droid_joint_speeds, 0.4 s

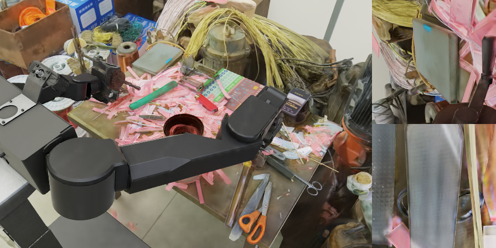R joints -75 25 82 -29 -2 72 15, 602 -336 43, 12 -8 -99, 99 1 12, 40. L joints 14 -41 -26 123 -26 -36 -51, 436 227 147, 93 -1 -38, -38 1 -93, 99. Camera -156 -570 930, 54 42 -73, 61 -79 0

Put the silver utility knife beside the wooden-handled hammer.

[0.02, -0.08, 0.11, 0.16, 0.13, -0.08, -0.24, 0.59, 0.00, 0.00, 0.00, 0.00, 0.00, 0.00, 0.00, 0.01]
